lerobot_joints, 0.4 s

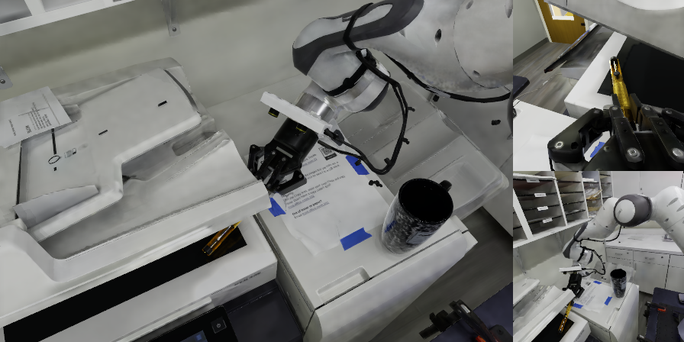R joints -17 44 11 -96 48 96 43, 563 134 45, -31 86 -40, 95 30 -9, 20. Camera 235 333 692, 48 -30 -82, -53 -85 0
{"j1.pos": -17.3, "j2.pos": 43.6, "j3.pos": 10.7, "j4.pos": -95.6, "j5.pos": 47.6, "j6.pos": 96.0, "j7.pos": 42.8, "grip.pos": 22}

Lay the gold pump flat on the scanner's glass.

{"j1.pos": -15.5, "j2.pos": 48.0, "j3.pos": 13.1, "j4.pos": -93.1, "j5.pos": 50.3, "j6.pos": 97.2, "j7.pos": 40.8, "grip.pos": 1}
